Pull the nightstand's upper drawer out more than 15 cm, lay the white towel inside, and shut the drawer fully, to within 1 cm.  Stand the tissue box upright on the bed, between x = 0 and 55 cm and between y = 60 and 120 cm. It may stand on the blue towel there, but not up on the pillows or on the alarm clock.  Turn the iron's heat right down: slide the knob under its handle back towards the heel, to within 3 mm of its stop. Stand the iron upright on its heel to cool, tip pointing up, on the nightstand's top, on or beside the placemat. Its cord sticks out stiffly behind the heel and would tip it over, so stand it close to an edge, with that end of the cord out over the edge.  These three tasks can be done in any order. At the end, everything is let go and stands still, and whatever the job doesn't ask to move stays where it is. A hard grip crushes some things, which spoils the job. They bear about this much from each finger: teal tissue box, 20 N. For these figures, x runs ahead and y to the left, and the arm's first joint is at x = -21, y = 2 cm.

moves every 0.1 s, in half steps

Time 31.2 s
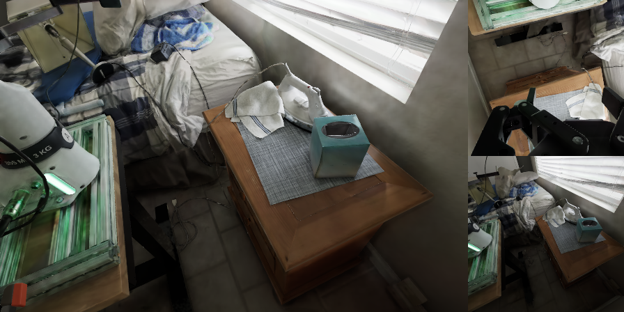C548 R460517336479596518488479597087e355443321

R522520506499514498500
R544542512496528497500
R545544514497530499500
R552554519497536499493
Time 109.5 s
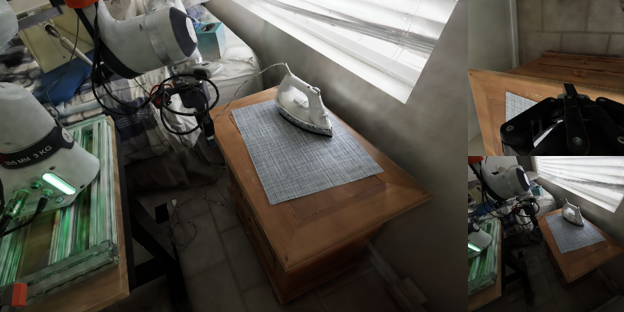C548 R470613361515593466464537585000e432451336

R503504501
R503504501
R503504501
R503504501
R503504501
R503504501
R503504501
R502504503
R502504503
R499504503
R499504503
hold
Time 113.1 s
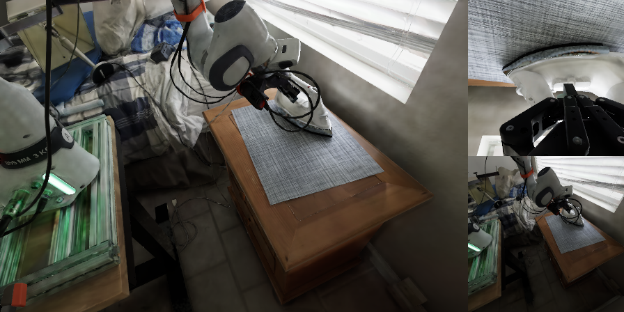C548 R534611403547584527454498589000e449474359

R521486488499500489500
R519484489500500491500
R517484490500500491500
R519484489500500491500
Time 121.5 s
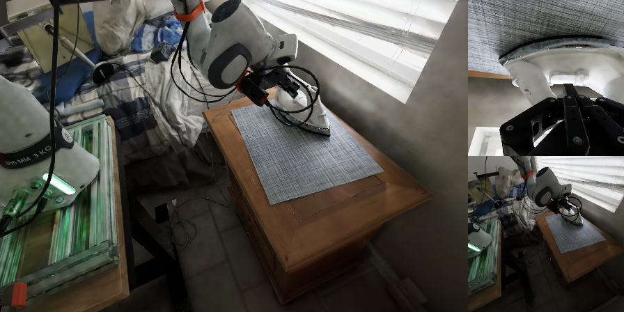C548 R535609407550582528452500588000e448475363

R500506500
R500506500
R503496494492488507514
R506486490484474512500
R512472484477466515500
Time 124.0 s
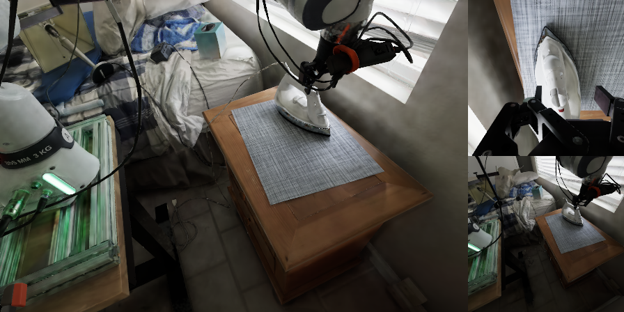C548 R549599394494596525403500474072e458482328

R521512520515466506509
R518510520513468507510
R520510519513468507507
R515508519512476505500
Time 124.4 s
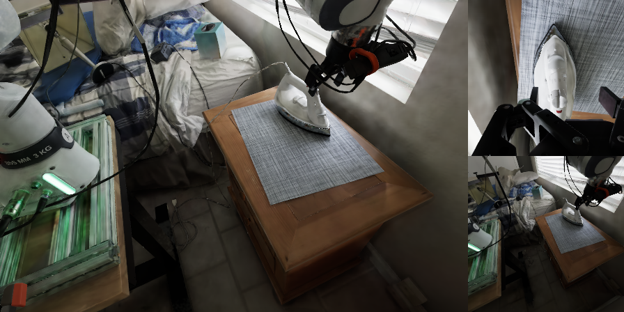C548 R551600394487595528409500458081e461489327

R512508521509486504500
R506508522506494503500
R501506522505498504500
R498504522
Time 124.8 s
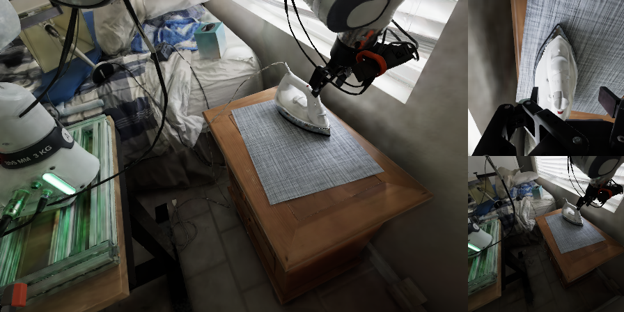C548 R553600394485594529411500455081e462492327

R497504520
R497504520
R498502513
R498502505
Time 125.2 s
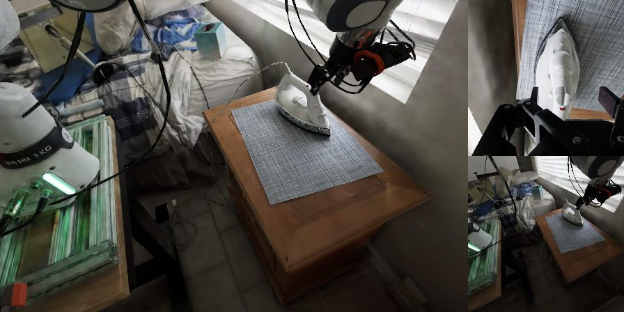C548 R552600397484594531411499454081e462493328

hold
R502500495
R501500493
R500502496
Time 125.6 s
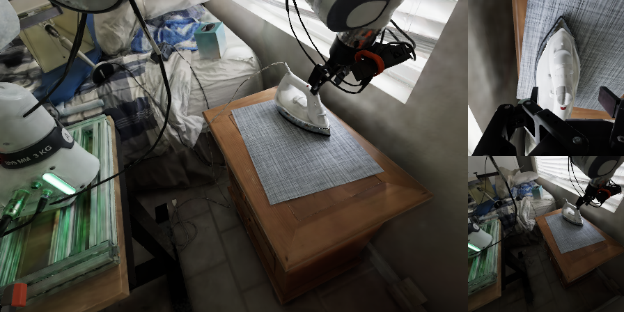C548 R553600397484594531411499455081e463493328

R500502496
hold
hold
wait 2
R495522507
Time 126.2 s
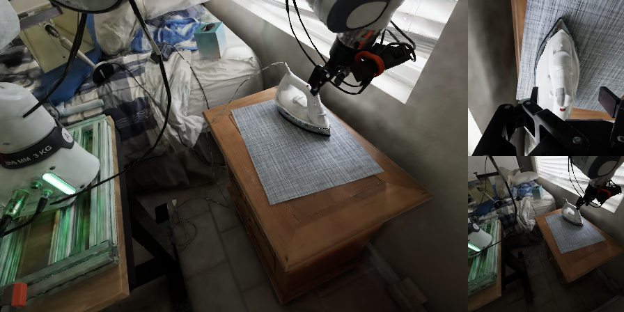C548 R553601396484594531411499455081e463493328

R493546516
R491564521
R493572525
R503558521
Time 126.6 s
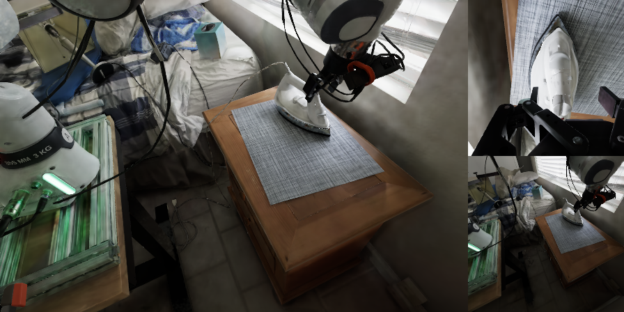C548 R549608398481594529412497453081e464496330

R508548518502502495500
R511538515503502494500
R512534514501502493500
R512526509501502493500
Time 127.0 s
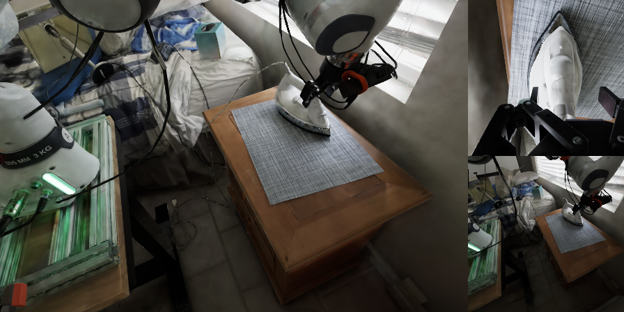C548 R548614400481594530411497454081e464499331

R512524509501502493500
R512522509501502493500
R512524509502502495500
R512526509502502495500
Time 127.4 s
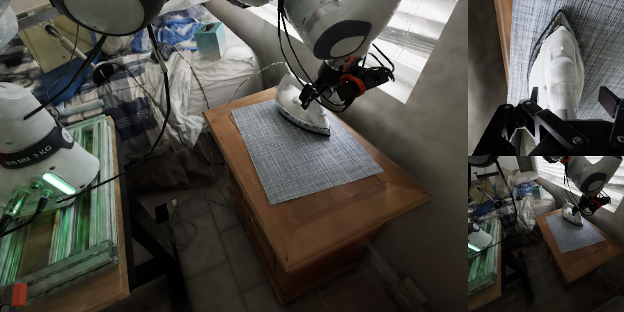C548 R548616401481594530411497454081e465501332

R512528509502502495500
R512524509501502493500
R513518507501500493500
R513512507501500493500
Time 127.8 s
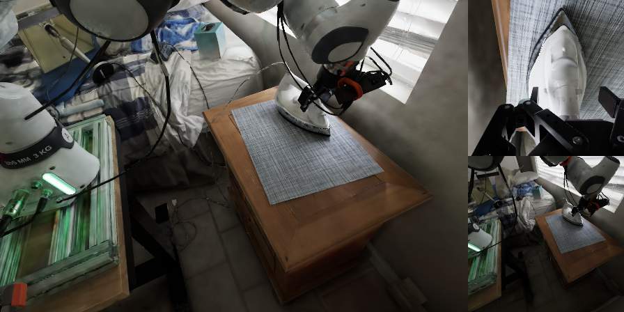C548 R548618402481593531411497454081e465502333

R514508504499500494500
R515508503499502494500
R513508502499502494500
R511508503
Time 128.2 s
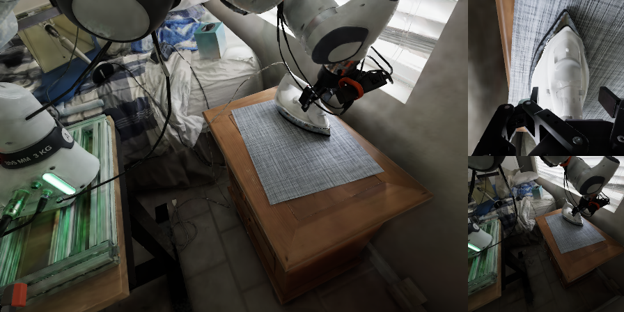C548 R549618402482594530411498454081e465503333

R505506502
R504504503
hold
hold
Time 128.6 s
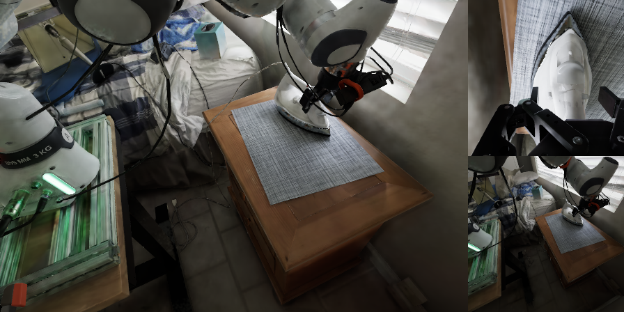C548 R550620402484594530411500454081e465503333

hold
hold
hold
hold
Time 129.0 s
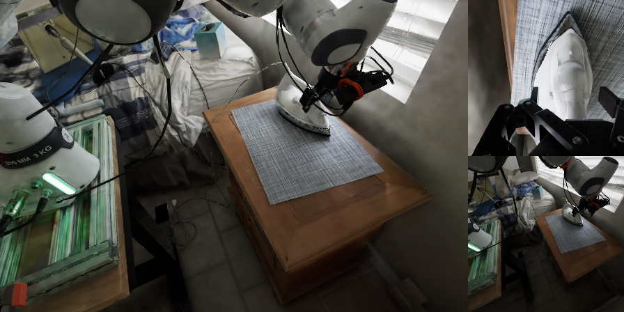C548 R550620402484594530411500455081e465503333

hold
hold
R497498499500498500460
R497498499500498500460
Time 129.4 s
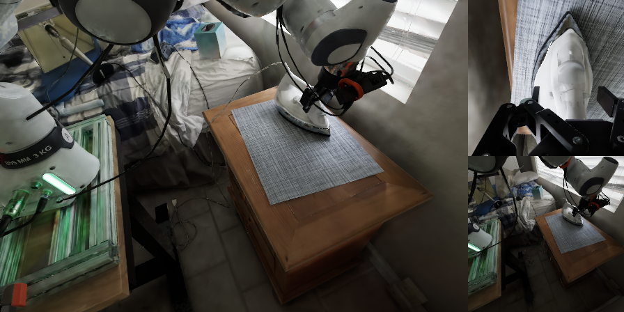C548 R550620402484594530411500455078e465503333

R497498499500500500460
R497498499501500502460
R497498499501500502460
R497498499501500502460
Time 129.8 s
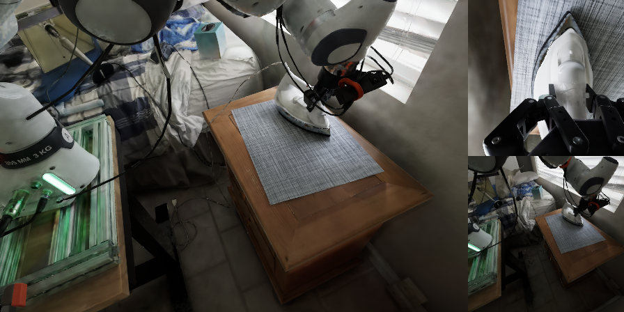C548 R550619402484594530411500455039e465503333

R497498499501500502460
R497498499501500502464
R497498499501500502464
R497498499501500502464
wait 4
R490480515
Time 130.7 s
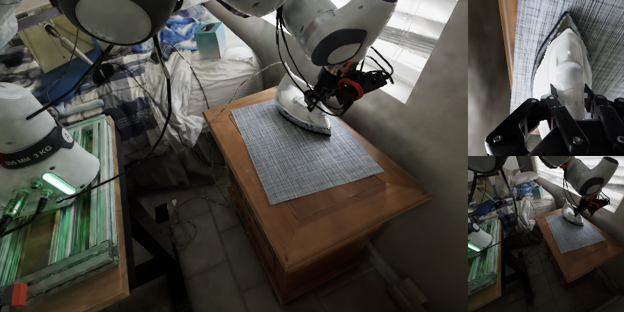C548 R550619402484594530411500455037e465503333

R483462528
R474446544
R467432555
R461426561
